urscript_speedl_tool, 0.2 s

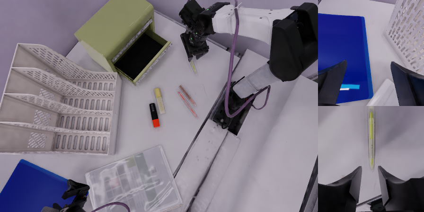R 143 675 399, -6 98 21, 95 -1 33, 33. L -336 641 -142, -84 19 50, 49 -12 87, 87. Camera 736, -1 97 25, 100 1 0

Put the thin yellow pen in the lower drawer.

speedl(in_tool([0.008, 0.007, 0.029, -0.01, -0.01, 0.02]), a=5) # right
rq_move(161) # right
speedl(in_tool([0.000, 0.000, 0.000, 0.00, 0.00, 0.00]), a=5) # left
rq_move(0) # left
